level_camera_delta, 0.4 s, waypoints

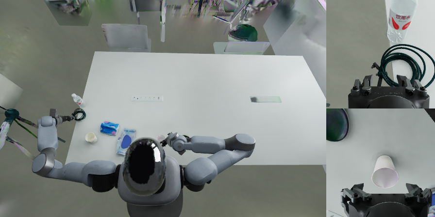R 23 1147 315, -30 89 34, -74 0 -67, 94. L -754 1244 530, 3 86 52, 100 -1 -5, 55. Camera 1274, 2 90 45, 100 -2 0

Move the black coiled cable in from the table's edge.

R500500500500500500501 L495514511500499500499
